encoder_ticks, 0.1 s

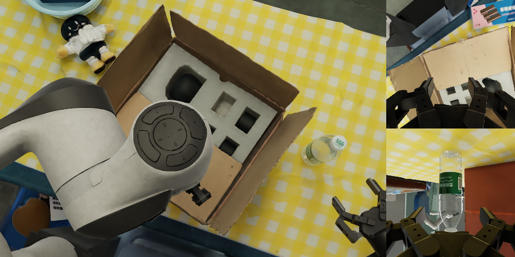R joints 2 15 -47 -148 86 96 -24, 421 -367 151, 64 70 -31, -74 68 0, 85. L joints -42 -30 3 -133 1 103 127, 306 4 393, -1 0 -100, 54 84 0, 55. Camera 248 -42 1102, 19 7 -98, 35 -94 0
2071,2222,1512,366,3026,3142,1778,85,1566,1706,2081,534,2063,3218,3496,55

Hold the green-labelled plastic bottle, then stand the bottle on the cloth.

2076,2228,1522,368,3043,3144,1778,85,1561,1732,2078,554,2060,3223,3500,55
